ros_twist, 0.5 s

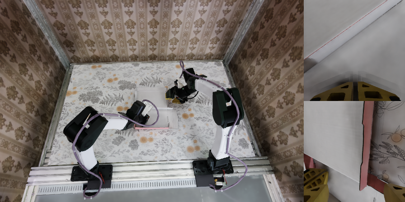R 382 -121 72, 5 63 -78, -4 -78 -63, 52. L 308 33 15, 49 -40 -77, -64 -77 -1, 0. Camera -146 25 935, 52 -3 -86, -5 -100 1

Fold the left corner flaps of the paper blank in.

right_twist: {linear: {x: -0.011, y: 0.003, z: -0.037}, angular: {x: -0.01, y: 0.00, z: 0.00}}
right_gripper: {position: 0.052}
left_twist: {linear: {x: 0.000, y: 0.000, z: 0.000}, angular: {x: 0.00, y: 0.00, z: 0.00}}
left_gripper: {position: 0.000}
